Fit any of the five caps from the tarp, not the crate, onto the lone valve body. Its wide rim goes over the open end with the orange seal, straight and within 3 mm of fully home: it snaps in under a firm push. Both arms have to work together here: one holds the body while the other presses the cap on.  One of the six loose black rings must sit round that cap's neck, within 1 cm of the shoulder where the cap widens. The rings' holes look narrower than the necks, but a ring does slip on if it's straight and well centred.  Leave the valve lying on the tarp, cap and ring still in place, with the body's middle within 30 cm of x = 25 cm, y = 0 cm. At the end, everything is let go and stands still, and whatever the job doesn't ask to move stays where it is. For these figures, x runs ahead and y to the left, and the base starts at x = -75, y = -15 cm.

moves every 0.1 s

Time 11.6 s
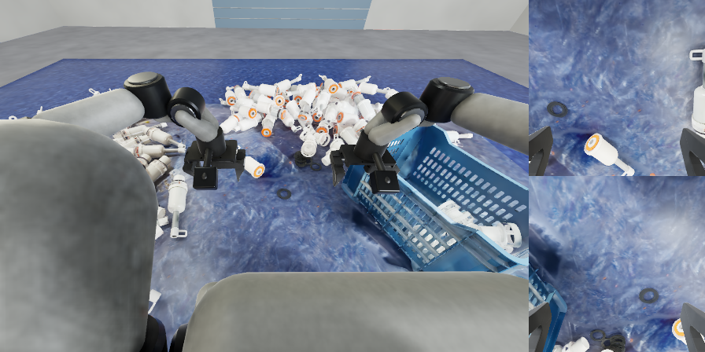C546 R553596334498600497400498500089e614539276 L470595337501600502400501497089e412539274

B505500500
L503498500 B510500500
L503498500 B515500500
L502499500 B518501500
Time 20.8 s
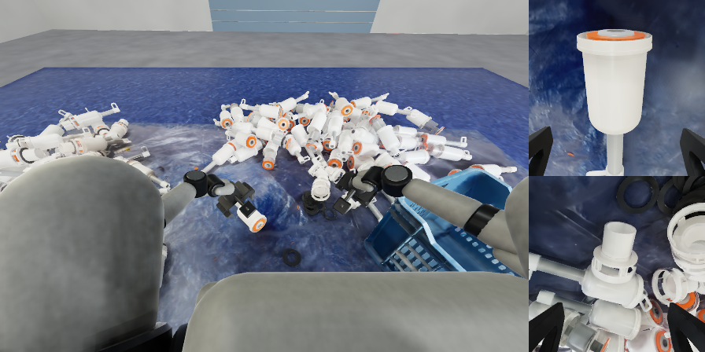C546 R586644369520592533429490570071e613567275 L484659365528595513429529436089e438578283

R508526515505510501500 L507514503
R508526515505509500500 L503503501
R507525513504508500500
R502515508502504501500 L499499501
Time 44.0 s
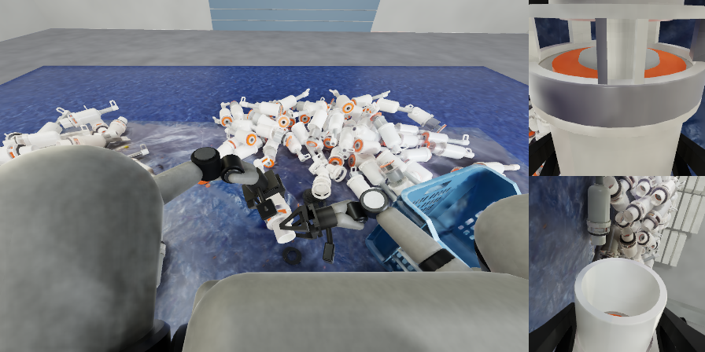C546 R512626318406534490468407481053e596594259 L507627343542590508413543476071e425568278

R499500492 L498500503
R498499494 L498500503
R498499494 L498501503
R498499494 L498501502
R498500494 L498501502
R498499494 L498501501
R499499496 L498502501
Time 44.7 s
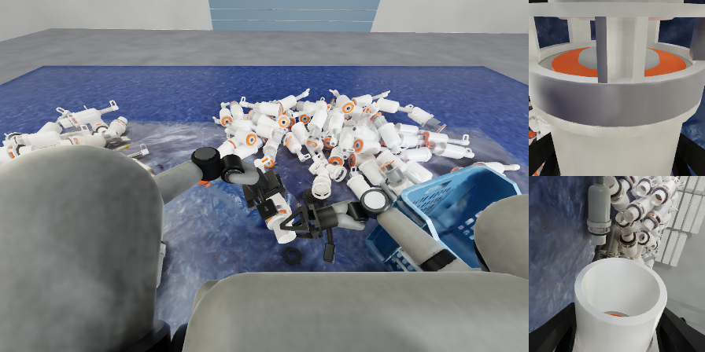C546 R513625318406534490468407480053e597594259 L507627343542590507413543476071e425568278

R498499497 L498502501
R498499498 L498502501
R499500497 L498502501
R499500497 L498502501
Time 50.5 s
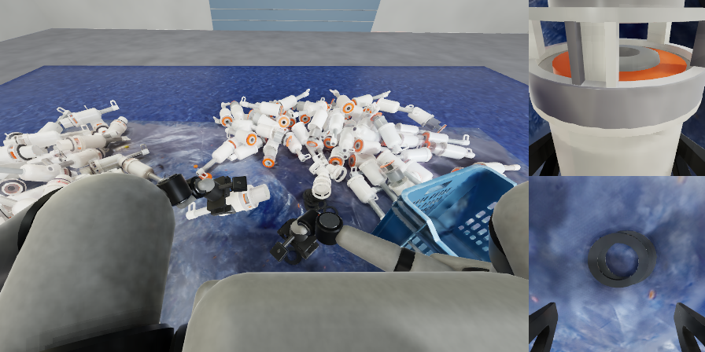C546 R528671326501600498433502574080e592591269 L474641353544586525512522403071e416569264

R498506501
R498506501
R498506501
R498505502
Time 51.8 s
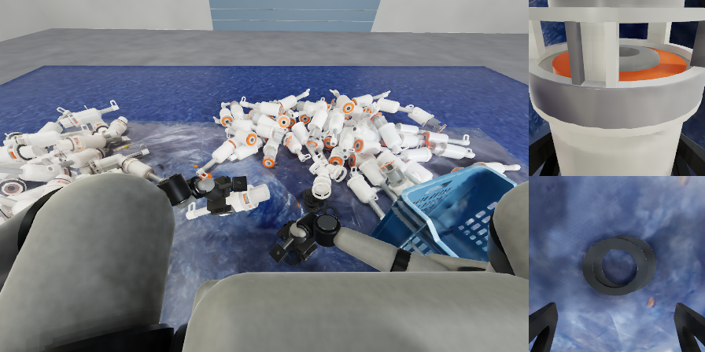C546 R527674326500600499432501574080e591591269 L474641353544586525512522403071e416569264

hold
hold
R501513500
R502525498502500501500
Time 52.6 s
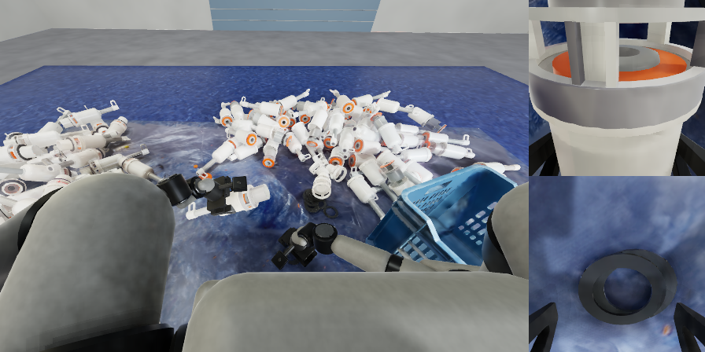C546 R529686326500600501433500574080e587594269 L474641353544586525512522403071e416569264

R498509501
R498508499
R499507499
R499506499
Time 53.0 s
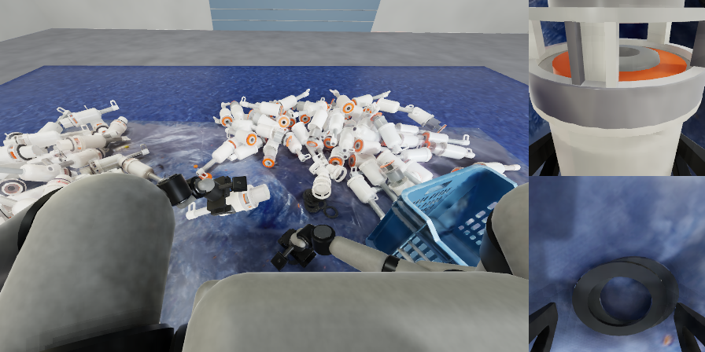C546 R528688326500600501433499574080e586595269 L474641353544586525512522403071e416569264

R499504499
R500503500
R499503500
R499503500
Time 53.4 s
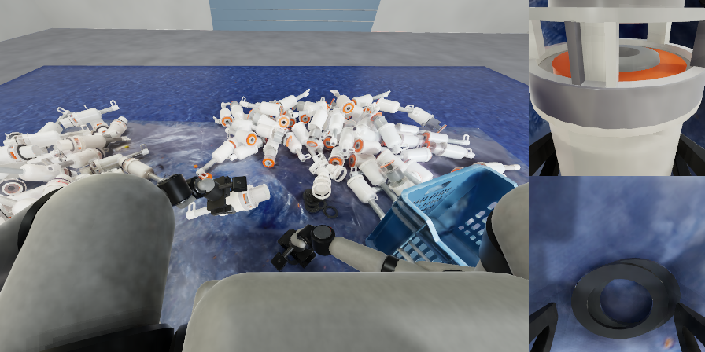C546 R528689326500600501433499574080e586595269 L474641353544586525512522403071e416569264

R499503499501500501470
R500502499501500501470
R500502498500500500483
hold
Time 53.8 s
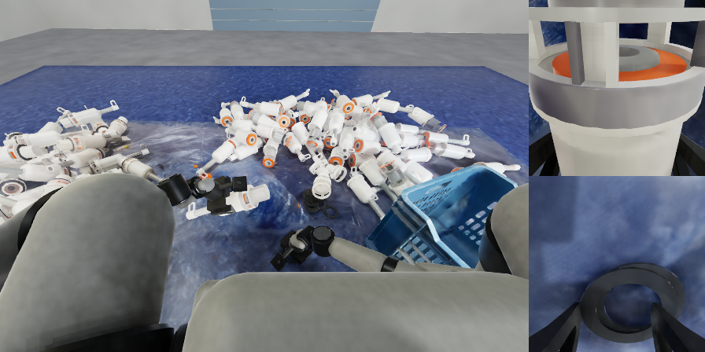C546 R528689326499600501433498574048e586595268 L474641353544586525512522403071e416569264

hold
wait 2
R500484500
R500466500
R501458500
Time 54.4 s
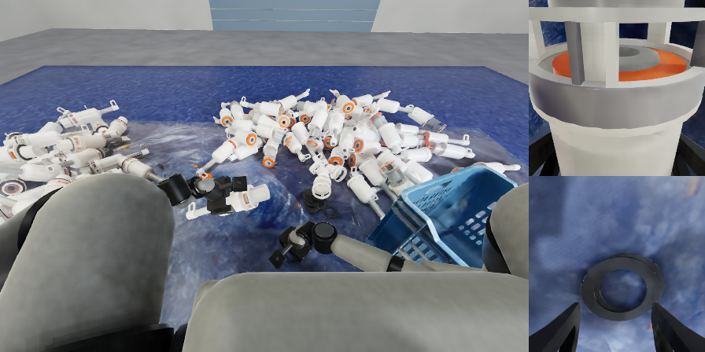C546 R526680326497600502432497574049e589593268 L474641353544586525512522403071e416569264

R505459501
R505477499
R503494498
R503504496
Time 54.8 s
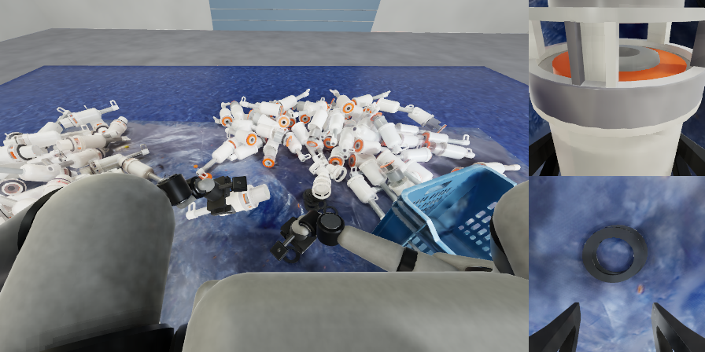C546 R527670328498600504432496573049e593590269 L474641353544586525512522403071e416569264

R502504495
R502504495
R502504495
R502503497
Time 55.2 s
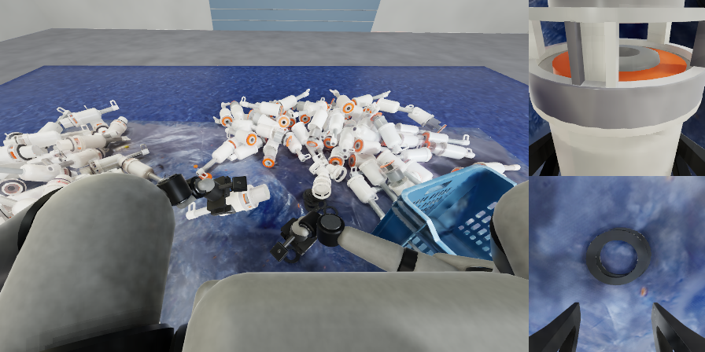C546 R527671327498600503432497574049e593590269 L474641353544586525512522403071e416569264

R501502499
R501502499
hold
hold
hold
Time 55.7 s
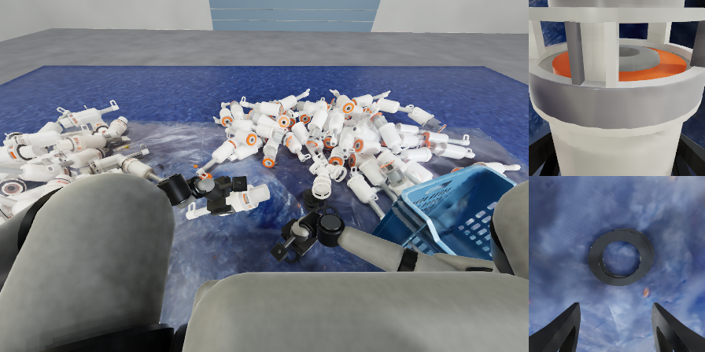C546 R527671327498600502433497574049e593590269 L474641353544586525512522403071e416569264

R499511500500498500526
R499521500499495500526
R498524501500494500515
R494518503501496501500
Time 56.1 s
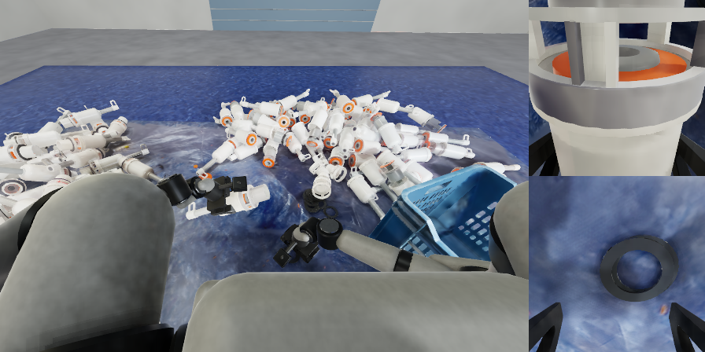C546 R530679325501600499430501571074e591591269 L474641353544586525512522403071e416569264

R493511504502497501500
R495511502501497501500
R496510503
R496509503
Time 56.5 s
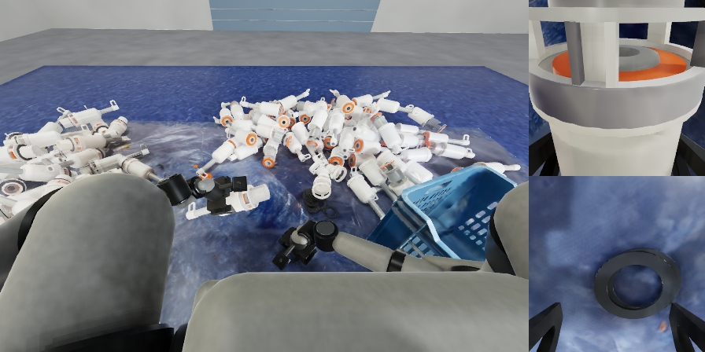C546 R529683325501600499428502570074e589592270 L474641353544586525512522403071e416569264

R496505504
R497505504
R498506504
R498505503
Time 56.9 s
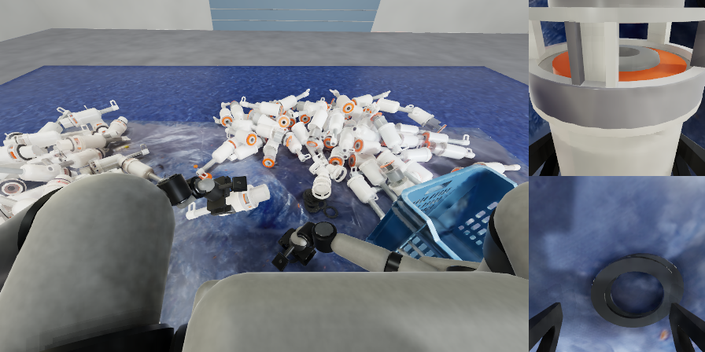C546 R529686325501600499428501570074e587593270 L474641353544586525512522403071e416569264

R497504503
R497503504
R497503504
R498502504
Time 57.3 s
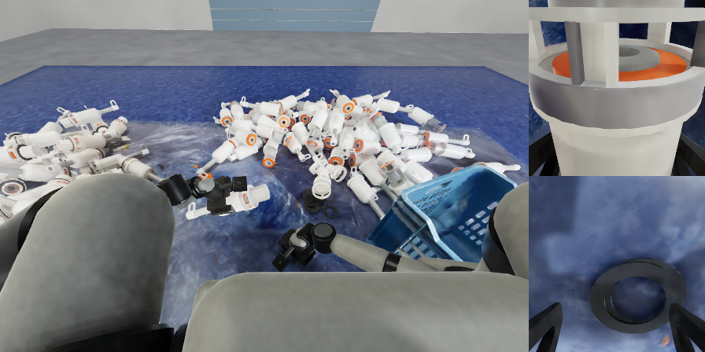C546 R529687325501600499428501570074e587593270 L474641353544586525512522403071e416569264

R497501504
R498501504
R498500504
R498500503
R498500503
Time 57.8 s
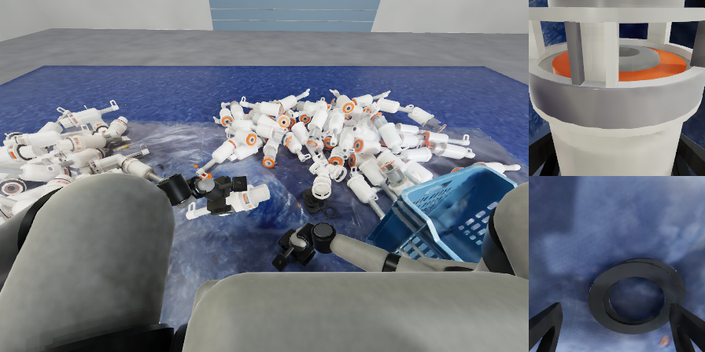C546 R528687325501600500428501569074e587594270 L474641353544586525512522403071e416569264

R498500502
R498500502
hold
hold
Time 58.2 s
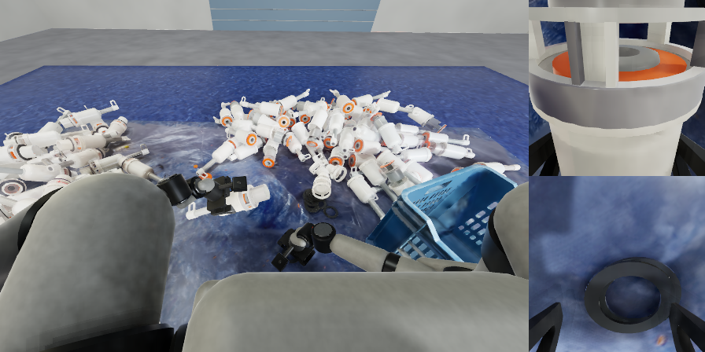C546 R528687326500600500428500569074e586594270 L474641353544586525512522403071e416569264

hold
hold
R498502502
R496503503
R496502502
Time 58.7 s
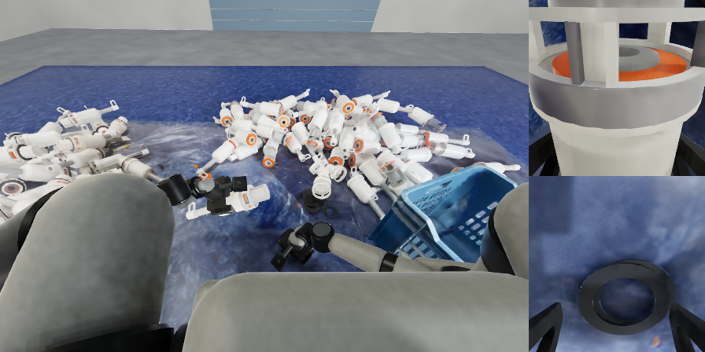C546 R527687326500600500428500569074e585594270 L474641353544586525512522403071e416569264

R498503502
R499504502
R500503502
hold
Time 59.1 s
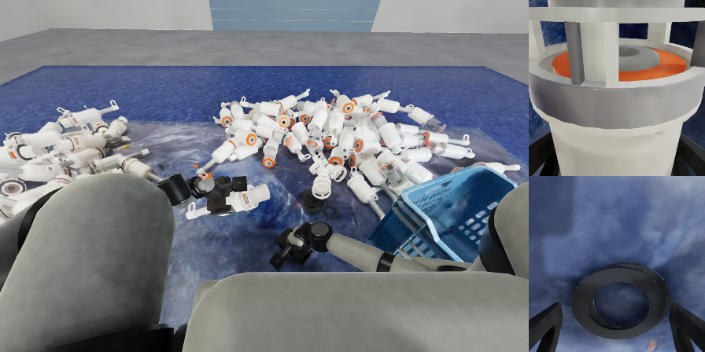C546 R526688327500600500428500569074e584595271 L474641353544586525512522403071e416569264

hold
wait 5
R500503500
R500505500
R500505500
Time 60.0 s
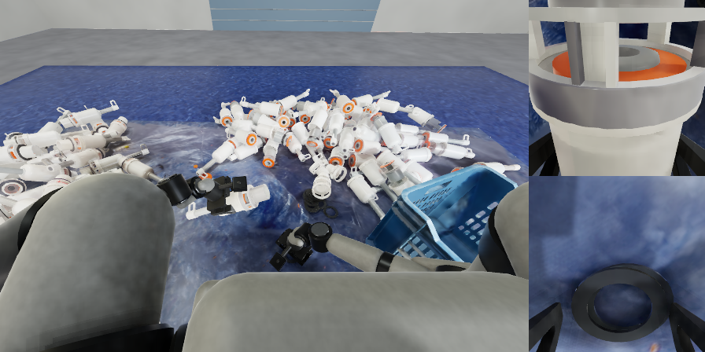C546 R527689327500600500428500569074e584595271 L474641353544586525512522403071e416569264

R500504501
R500502501
hold
hold
hold
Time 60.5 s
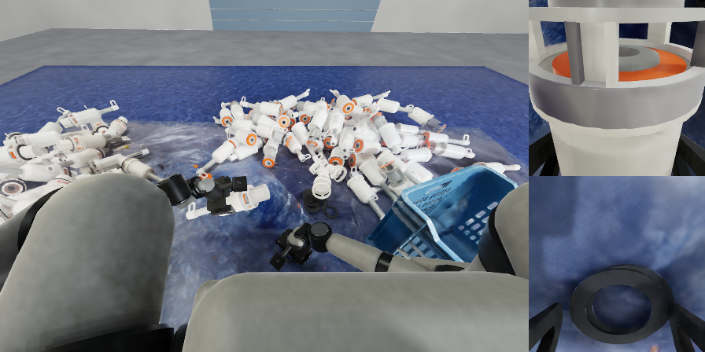C546 R527689327500600500428500569074e584595271 L474641353544586525512522403071e416569264

R500501500500500500476
R500501500500500500476
R500501500500500500486
R500501500500500500487
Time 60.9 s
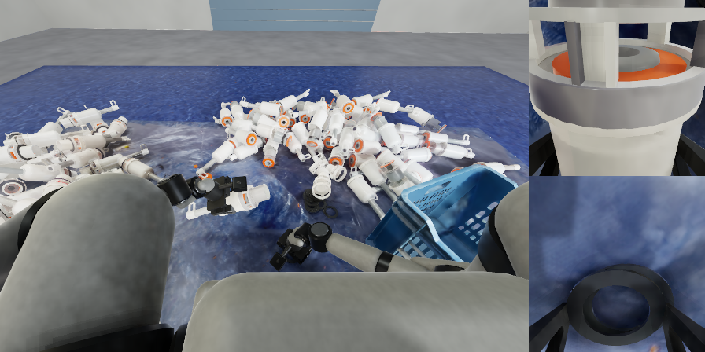C546 R526689327500600500428500569063e584595271 L474641353544586525512522403071e416569264

R500501500500500500488
R500501500500500500488
R500483500
R500466500
R499456500
R504458500
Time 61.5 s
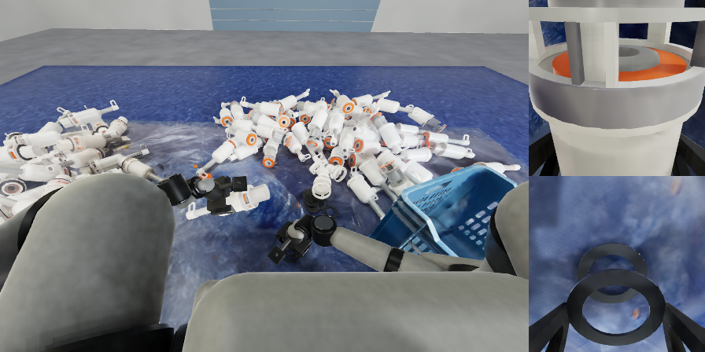C546 R525676328498600501427498569063e589592270 L474641353544586525512522403071e416569264

R504477497
R503494497
R503503495
R502503494
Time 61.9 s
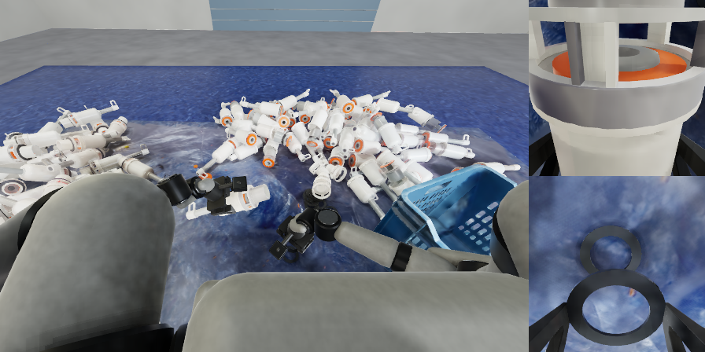C546 R525671329499600503427497568063e591590271 L474641353544586525512522403071e416569264

R501503495
R500503495
R500502497
R501502498
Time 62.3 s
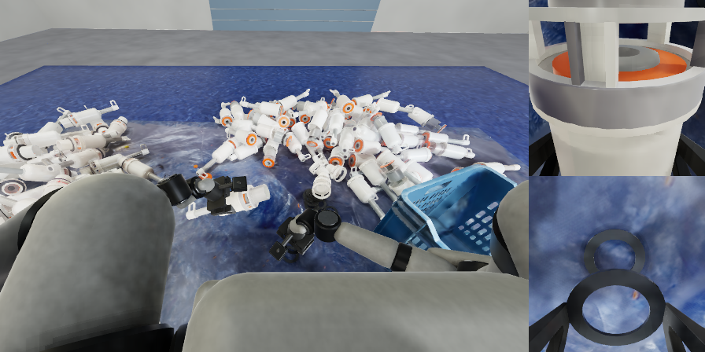C546 R525671328499600501427498569063e592589271 L474641353544586525512522403071e416569264

R500502499
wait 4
R499479501500504506490
R499457503500508512490
R501449515501510515490
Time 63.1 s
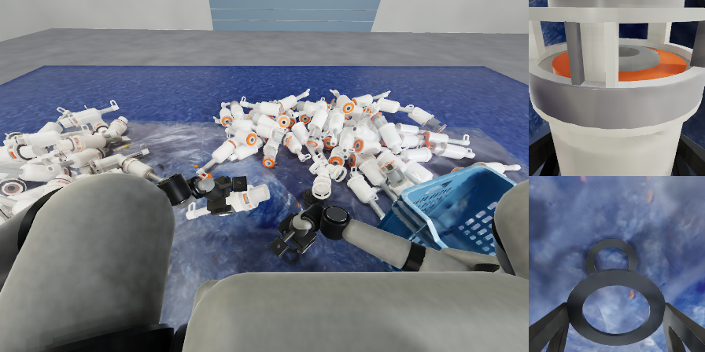C546 R524661327487599499433492574063e596587269 L474641353544586525512522403071e416569264

R505456523501510514490
R502460523501510515490
R499458524502510516490
R499457525502511517490
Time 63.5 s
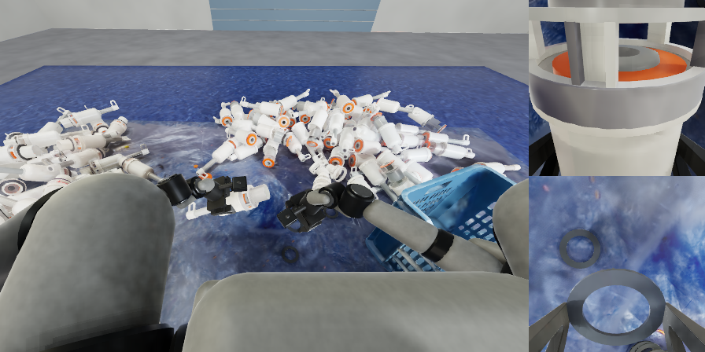C546 R525643337467594502447480583063e602583268 L474641353544586525512522403071e416569264

R499459523501510516490
R499459522501510516490
R498458523501510516490
R499458523501511516490
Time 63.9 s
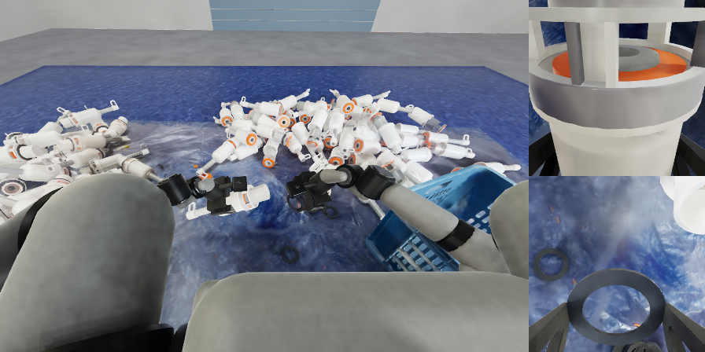C546 R524627345447585507465471589063e604581267 L474641353544586525512522403071e416569264

R499458523501511516490
R495465520501509514490e501499502
R491472518502508512490e498501504
R482489511502504507490
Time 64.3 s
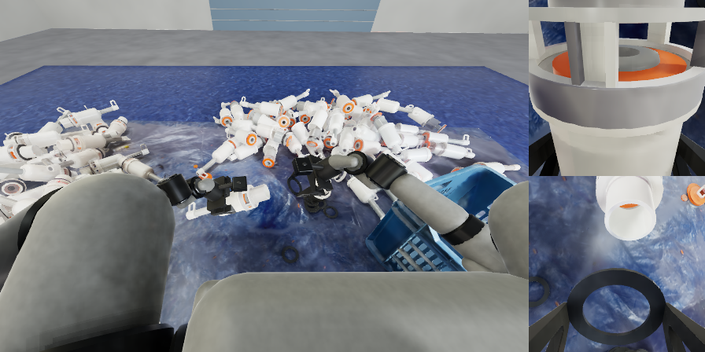C546 R523616351435575513481468593063e604582268 L474641353544586525512522403071e416569264

R477500508502502503490
R476506504
R480506504
R484504507503501501490
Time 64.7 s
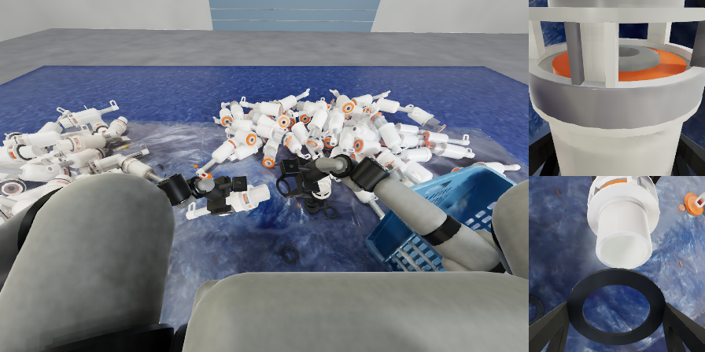C546 R514619351434574513482468593063e600585270 L474641353544586525512522403071e416569264

R486503506
R492501505
R493500505
R494501506
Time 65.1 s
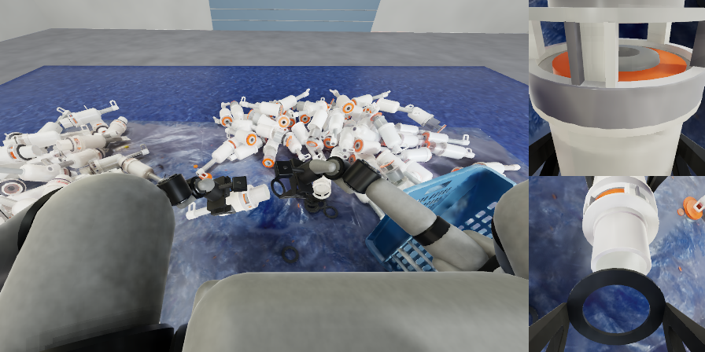C546 R510620351433573513483467593063e597586271 L474641353544586525512522403071e416569264

R494501504
R495500504
R495501505e498499505
R495501505e498499505
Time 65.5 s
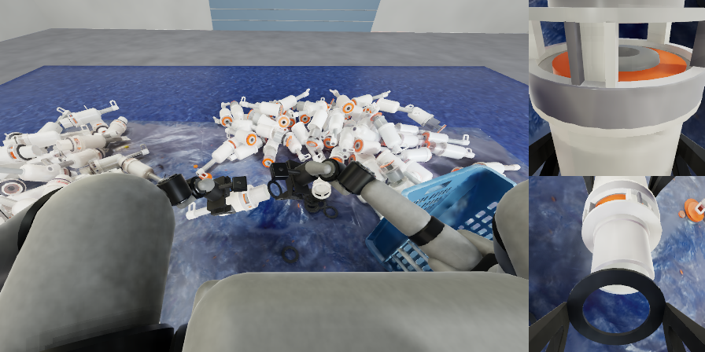C546 R508622351433573513482467593063e596587272 L474641353544586525512522403071e416569264

R496499505
R497498505
R497499504
R499499505
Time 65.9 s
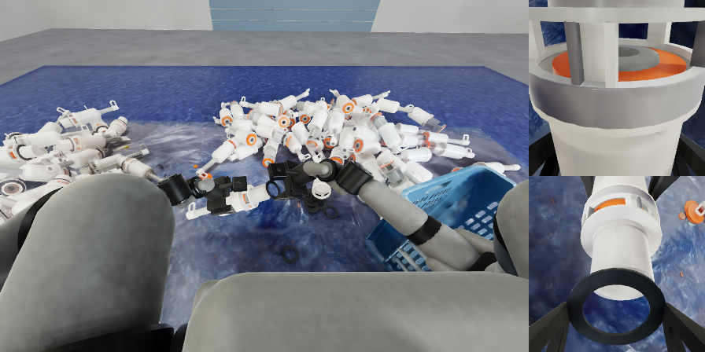C546 R507622351433573513483467593063e596587272 L474641353544586525512522403071e416569264

R499499505
R499499505
R499499505
R500498504
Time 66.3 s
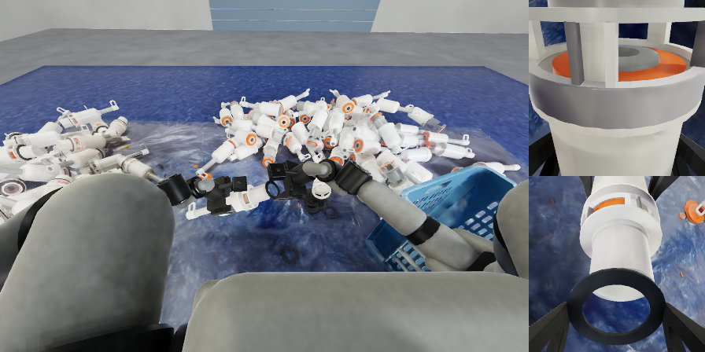C546 R507622351433573513483467593063e595587273 L474641353544586525512522403071e416569264

R500498504
R500498504
R500498504
R500498503
R500499502
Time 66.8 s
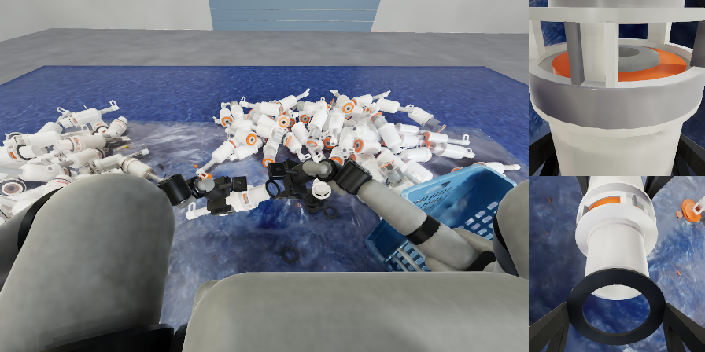C546 R507622352433573515483466593063e595587273 L474641353544586525512522403071e416569264

hold
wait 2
R493502500
R487505499
R486507498
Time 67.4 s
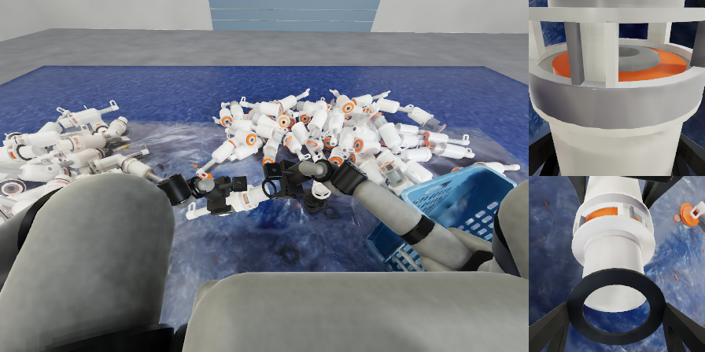C546 R503622352433573515483465592063e594588274 L474641353544586525512522403071e416569264

R490508500
R493507501
R493505500
R496506501
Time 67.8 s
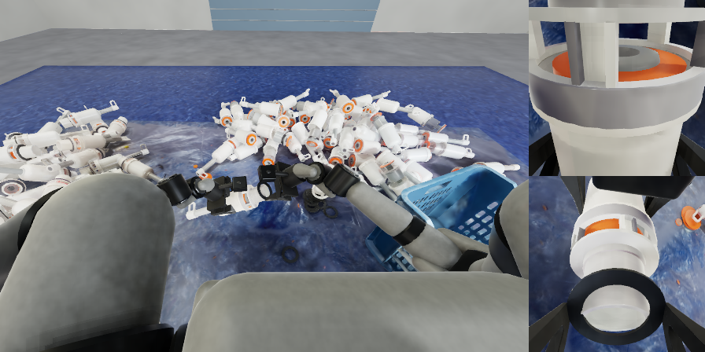C546 R500624352433573515483465592063e591589274 L474641353544586525512522403071e416569264

R500508502
R501509502499499502490
R501510502498498505490
R501507502497496511490
